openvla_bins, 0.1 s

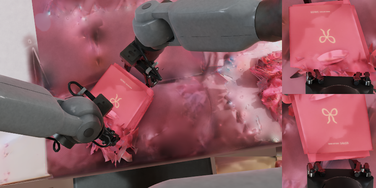R -10 -43 1108, -12 36 92, -73 -66 16, 72. L -98 97 1071, 12 11 99, 74 65 -17, 71. Camera 1076, 0 -24 -97

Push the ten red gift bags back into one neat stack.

128 128 127 127 128 128 247 128 128 129 128 128 128 230
